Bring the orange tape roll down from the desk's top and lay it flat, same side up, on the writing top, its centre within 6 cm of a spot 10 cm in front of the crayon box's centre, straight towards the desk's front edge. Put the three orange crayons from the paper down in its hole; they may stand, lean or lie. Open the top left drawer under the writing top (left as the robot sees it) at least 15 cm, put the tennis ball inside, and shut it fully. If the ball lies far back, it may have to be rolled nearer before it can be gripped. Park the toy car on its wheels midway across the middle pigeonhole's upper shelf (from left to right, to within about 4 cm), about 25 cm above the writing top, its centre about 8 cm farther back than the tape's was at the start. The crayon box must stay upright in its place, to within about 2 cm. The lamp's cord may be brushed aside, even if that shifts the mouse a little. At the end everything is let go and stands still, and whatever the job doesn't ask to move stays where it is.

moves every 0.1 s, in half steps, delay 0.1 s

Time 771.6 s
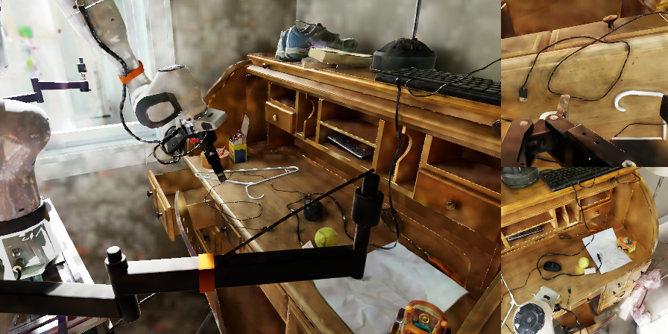C525 R476615480531594512472497596089e381478438

R600498454495498503500
R588502463495498503500
R591506460493500504500
R595510459493500504500
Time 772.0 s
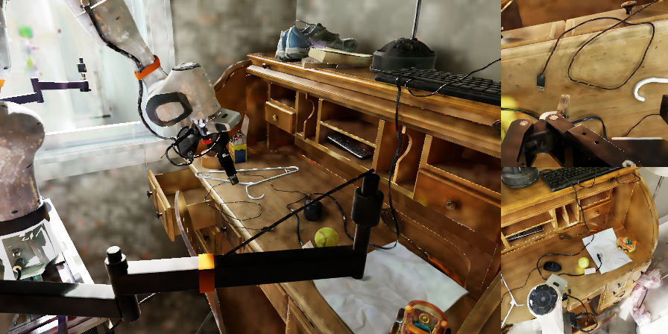C525 R484614474530595511473497596089e384479437

R604514451493498504500
R591514460495498503500
R593516458495498503500
R595518457495498503500
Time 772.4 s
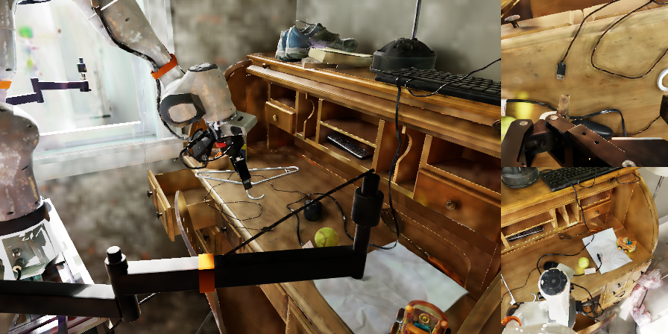C525 R495615466529595510475498597089e390481439

R602518451495498505500
R589518461495498505500
R593520458495498505500
R595522457495498505500
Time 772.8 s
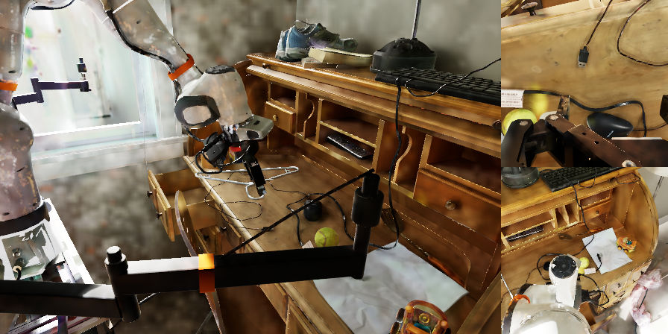C525 R503615460527596509476498597089e395484440

R602522451497498505500
R589522461
R592524456497498505500
R594524455497498505500
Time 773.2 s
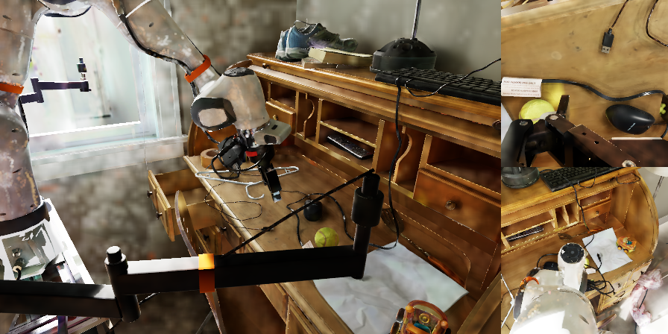C525 R513616453526596508477498597089e401488441

R601526450497498505500
R587524459497498505500
R590526456497498505500
R591528458497498505500
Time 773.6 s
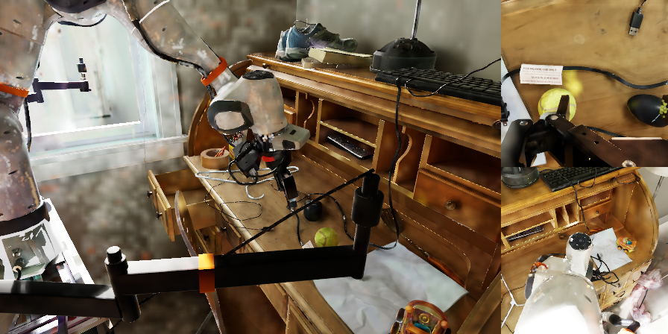C525 R523617445524597506479499598089e409493441

R591526458497496505500
R587528459497496505500
R567526472499496504500
R560526478
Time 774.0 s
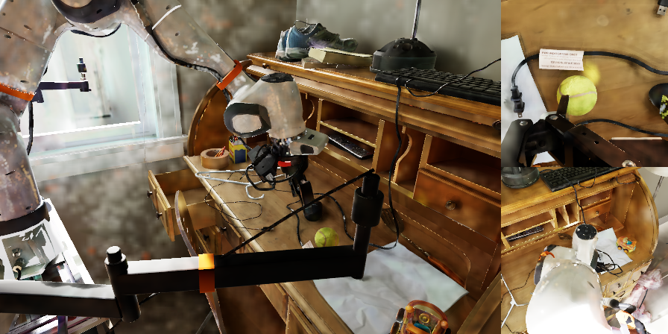C525 R531618440523597505480500598089e414497440

R553524481
R550522484499496504500
R547520483
R543520484
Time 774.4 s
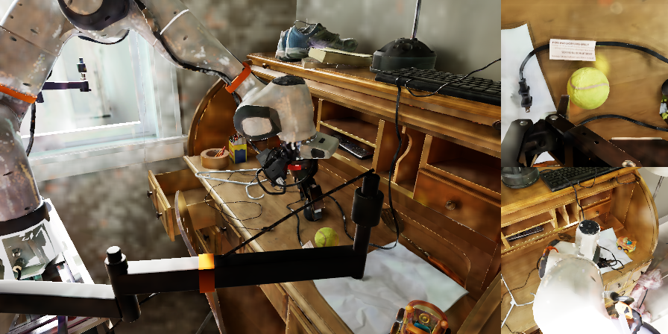C525 R536619437522597505480500598089e418501440

R541520484
R538522485
R538522485
R534522486
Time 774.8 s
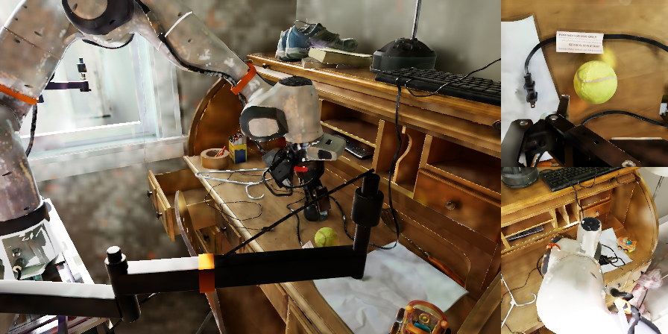C525 R539620435522597504481500598089e420503439

R528520489
R525520492
R522518497
R520518497
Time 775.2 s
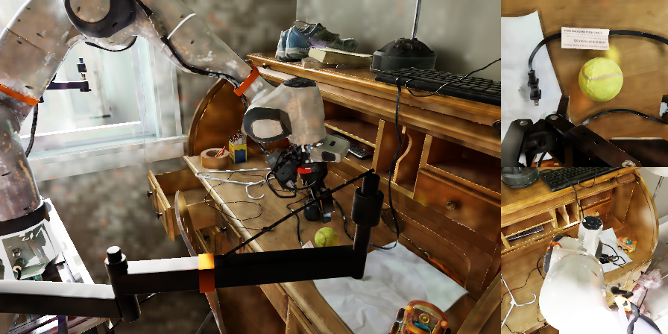C525 R541620434522597504481500598089e421504439

R518518498
R518518496
R518516496
R516510496
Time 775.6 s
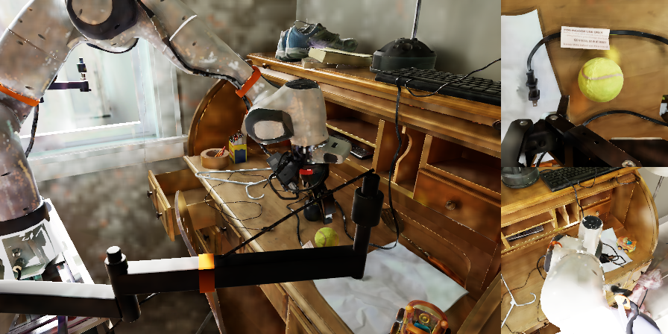C525 R541621434521598505479500598089e422505439

R510504500
R505498503
R499496504
R497496503
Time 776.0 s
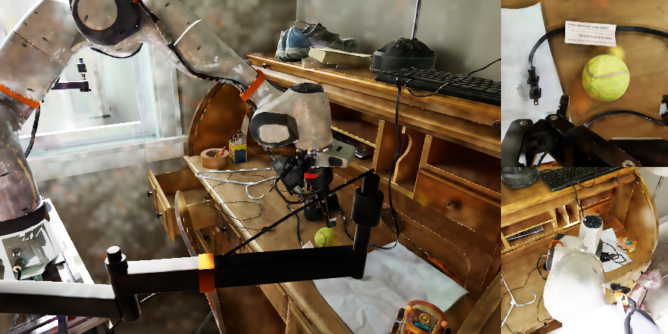C525 R543623433521598505478500598089e424507439

R494496501
R494496501
R494496501
R494496501
R494496501
R494496499
R494496501
R494496499
R494498499
R494498499
R494500499
R496500501
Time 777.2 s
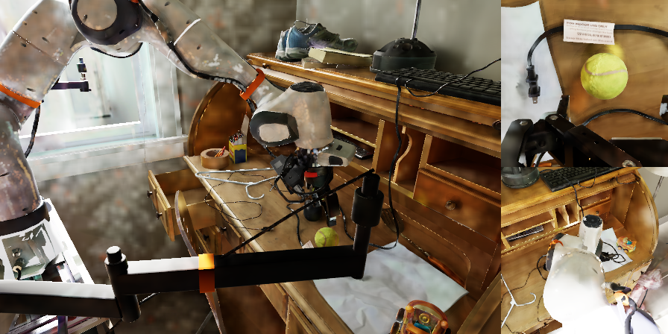C525 R543622434521598505478500598089e423507439

hold
hold
hold
hold
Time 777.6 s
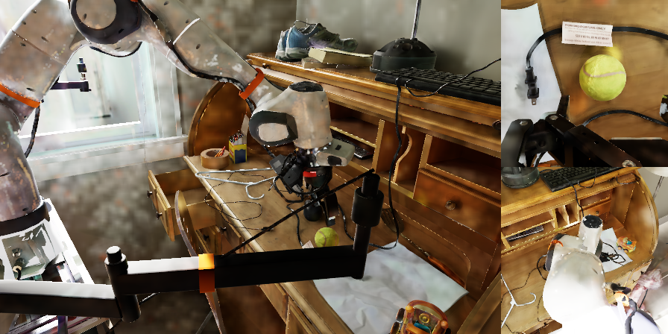C525 R543622434520598505478499598089e423507439

hold
R505530497
R512558497
R514564497
R522574497
R532578495497500497500
R538574495
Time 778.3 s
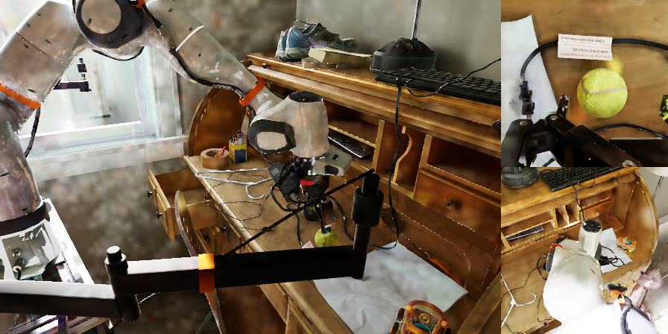C525 R541629434518598505479499598089e425509439

R543572498
R545570498
R545568500
R543552498
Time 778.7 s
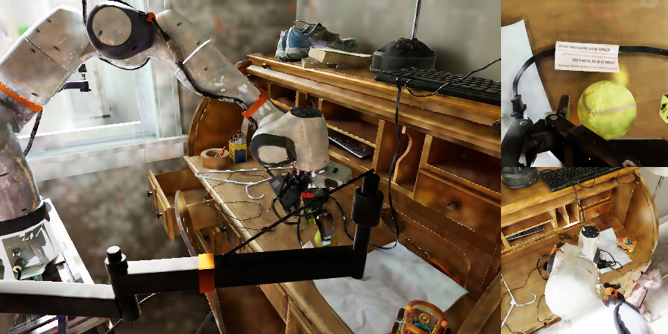C525 R542638434518598504479500598089e428515440

R538536497
R536524498
R533516499
R531514499501500496460
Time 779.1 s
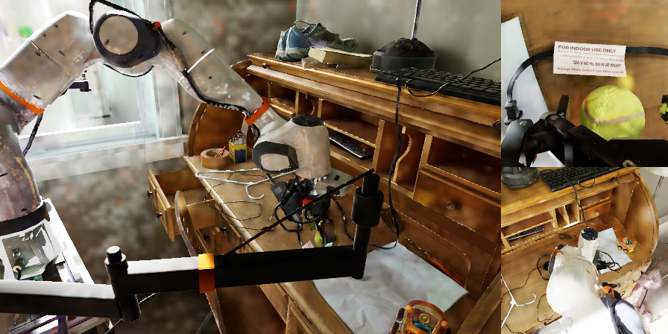C525 R543641434518598504479500598089e430518440

R528514497501500496460
R524516496501500496460
R518514496501500498460
R510510498500500498460
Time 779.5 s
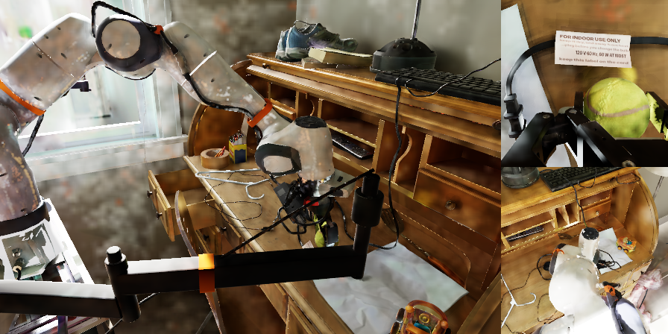C525 R546642434520598505479500598063e431520439

R502508500500500500460
R498508499498500500460
R494508499498500500460
R494508499
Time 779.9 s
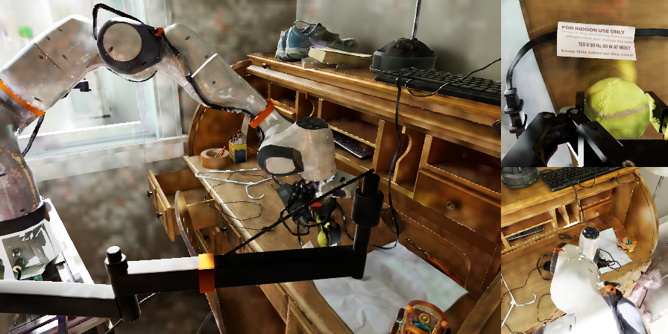C525 R547642434521598505479499598062e431520439

R494508499
R494508499
R494508499
R485472499
R479434497
R464398502
R447364508
R421364523
R398378536500498508490
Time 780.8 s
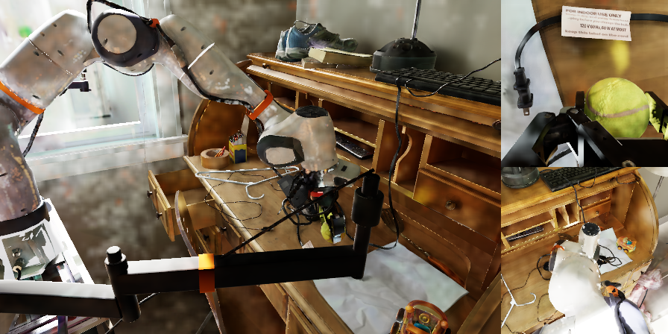C525 R549633434524597505478501598062e429516439

R380410551500498510490
R372438557499500513490
R372456557498500511490
R376468556498500511490
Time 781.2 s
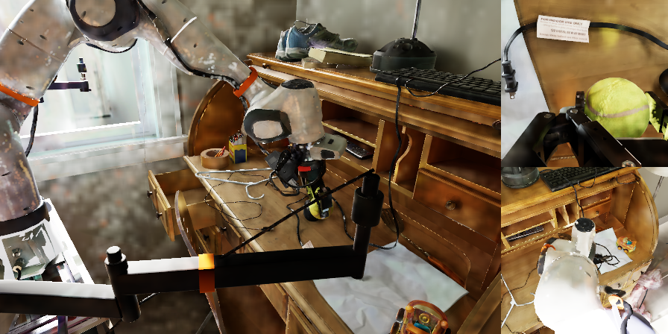C525 R538621444522597506475500597062e419503441

R379474555497502507490
R383476554497502505490
R402476537497502505490
R402476539
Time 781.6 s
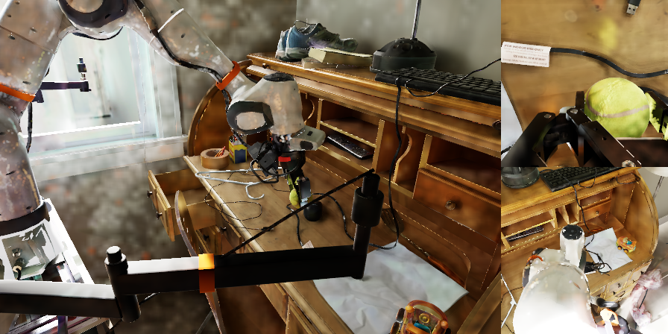C525 R527620455520598506472500596062e413498444

R404476539
R397476545497502503490
R410476536
R407476540
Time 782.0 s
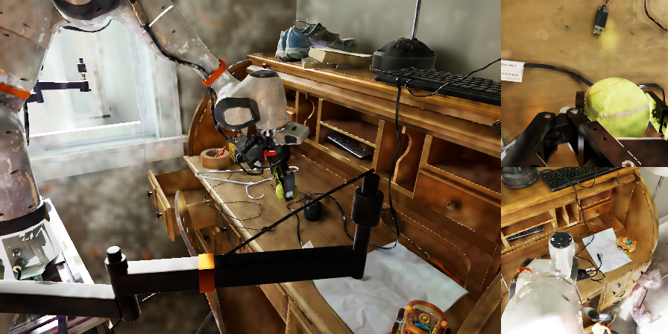C525 R518620463519598506471500596062e407494446

R405476541499502504490
R400478546
R412478535499502504490
R410478538499502502490
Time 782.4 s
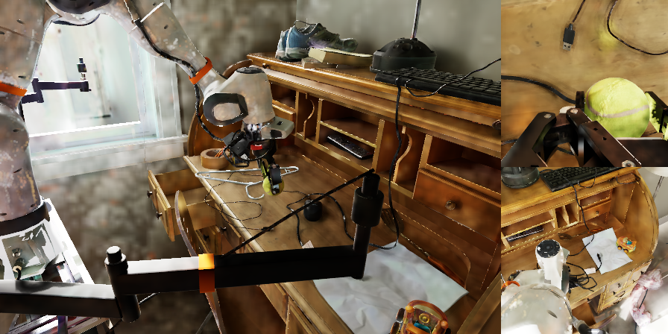C525 R509619472518598506470500595062e402491447

R406478538499500502490
R399480544
R411480533
R410480536500502502490
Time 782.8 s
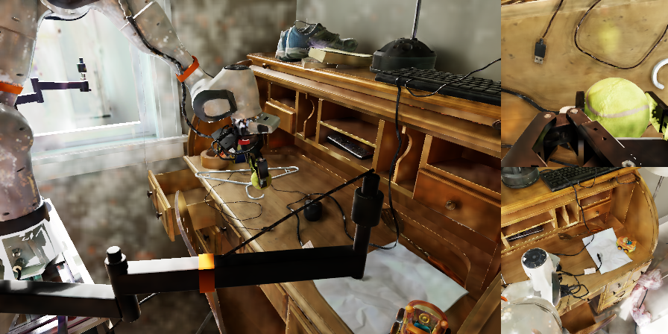C525 R502619479518598505468501595062e398489448

R410480536
R403480541499502504490
R415482532
R414484535501500504490
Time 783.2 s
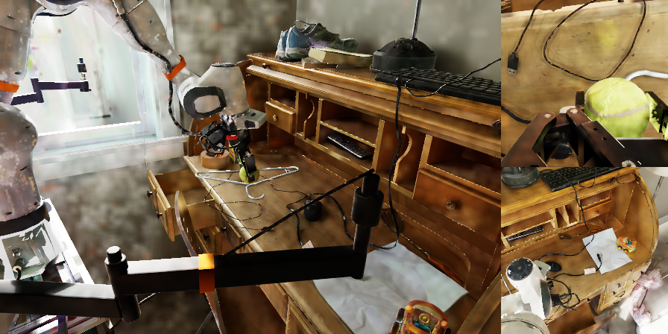C525 R491619489517598506466501594062e393487449

R412484535
R407486540499500502490
R415486530
R414488535
